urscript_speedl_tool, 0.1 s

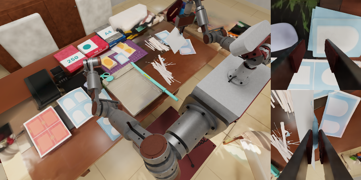R 413 829 1144, 1 100 0, 95 -1 32, 8. L -301 982 628, 0 100 1, 72 0 -69, 32. Camera 1043, 0 84 54, 100 -1 0

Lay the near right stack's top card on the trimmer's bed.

speedl(in_tool([-0.225, -0.618, 0.077, 0.07, 0.03, -0.49]), a=5) # right
rq_move(255) # right
speedl(in_tool([0.000, 0.000, 0.000, 0.00, 0.00, 0.00]), a=5) # left
rq_move(155) # left
